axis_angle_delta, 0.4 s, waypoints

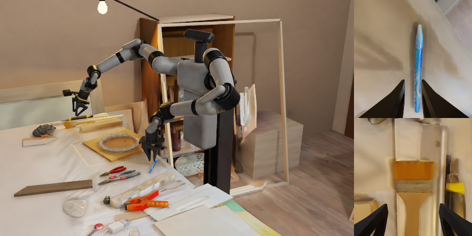R 417 -600 81, 41 -17 -90, -17 -98 11, 58. L 343 57 34, 0 -1 -100, -68 74 -1, 19. Base. Camera 1194 1408 805, -55 -76 -34, -81 59 0

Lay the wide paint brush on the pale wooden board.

right position: 2.2 -0.9 -3.5; rotation: 0.81 0.41 0.41 0.9; gripper: 8.5
left position: 1.3 5.7 4.8; rotation: 0.34 0.18 -0.92 1.4; gripper: 2.0
base: 0.0 0.0 0.0
